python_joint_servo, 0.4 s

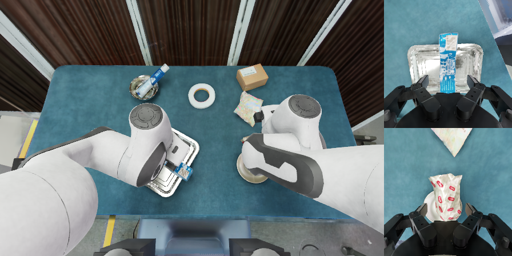R joints 15 -2 -16 -156 -2 154 -51, 399 -256 94, 0 -1 -100, 12 -99 0, 85. L joints -15 -5 -9 -156 -2 151 55, 368 89 109, -1 0 -100, -85 53 1, 85. Camera 179 -8 831, 38 0 -92, 0 -100 -1
right.servo_j([0.268, -0.043, -0.287, -2.727, -0.037, 2.683, -0.892])
right.gripper.move(0.085)
left.servo_j([-0.260, -0.081, -0.155, -2.715, -0.035, 2.629, 0.965])
left.gripper.move(0.085)

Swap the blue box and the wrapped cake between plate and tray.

right.servo_j([0.278, -0.023, -0.296, -2.731, -0.028, 2.711, -0.911])
left.servo_j([-0.262, -0.063, -0.156, -2.711, -0.028, 2.645, 0.976])
